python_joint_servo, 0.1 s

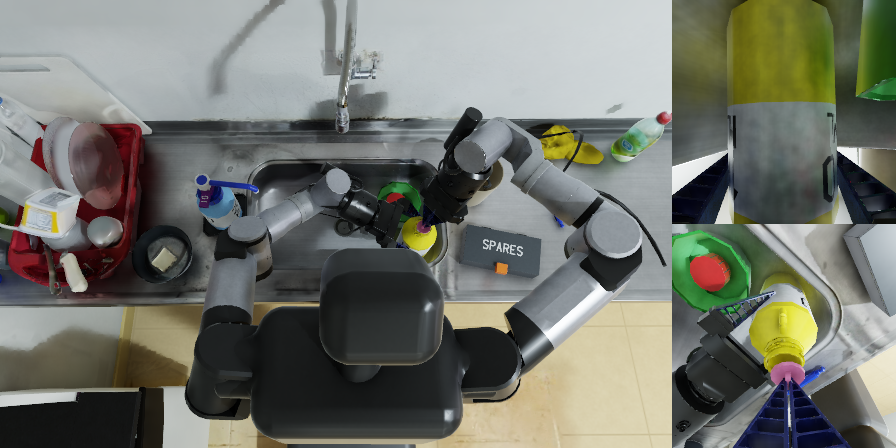R joints -91 -74 75 -97 -118 83 3, 331 -189 226, -18 20 -96, -76 -65 1, 4. L joints -69 18 -70 -49 140 57 8, 330 -189 113, -30 -84 -45, 94 -34 0, 88. Camera -18 29 1218, 33 0 -94, -1 -100 0
right.servo_j([-1.591, -1.296, 1.312, -1.699, -2.065, 1.452, 0.050])
right.gripper.move(0.004)
left.servo_j([-1.208, 0.307, -1.218, -0.861, 2.439, 0.993, 0.148])
left.gripper.move(0.088)

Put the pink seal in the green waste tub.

right.servo_j([-1.614, -1.304, 1.295, -1.690, -2.078, 1.478, 0.055])
right.gripper.move(0.000)
left.gripper.move(0.048)
